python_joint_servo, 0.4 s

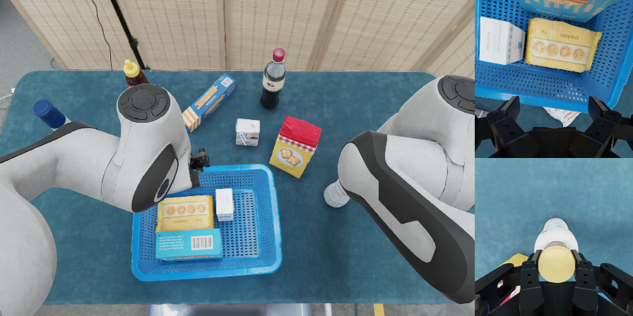R joints 1 0 -2 -135 0 135 39, 501 -259 204, 0 1 -100, -100 -9 0, 36. L joints 3 -2 -16 -143 1 142 101, 460 155 169, 2 2 -100, -36 93 1, 85. Camera 250 2 855, 36 3 -93, 12 -99 1
right.servo_j([0.020, -0.002, -0.041, -2.354, 0.003, 2.353, 0.674])
right.gripper.move(0.036)
left.servo_j([0.059, -0.029, -0.271, -2.495, 0.019, 2.478, 1.762])
left.gripper.move(0.085)

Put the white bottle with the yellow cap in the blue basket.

right.servo_j([0.020, -0.001, -0.041, -2.353, 0.003, 2.353, 0.674])
right.gripper.move(0.000)
left.servo_j([0.118, -0.011, -0.204, -2.441, -0.007, 2.430, 1.849])
